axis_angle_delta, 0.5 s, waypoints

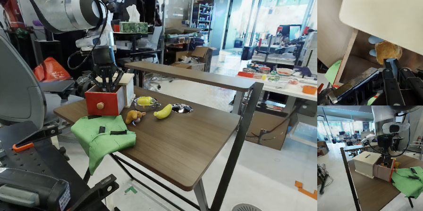R 572 239 80, -1 -15 -99, 91 -41 5, 9. Camera 239 -348 323, 66 64 -40, 71 -71 3

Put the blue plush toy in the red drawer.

position: 0.2 0.2 0.0; rotation: 0.27 -0.89 0.35 0.7; gripper: 2.4
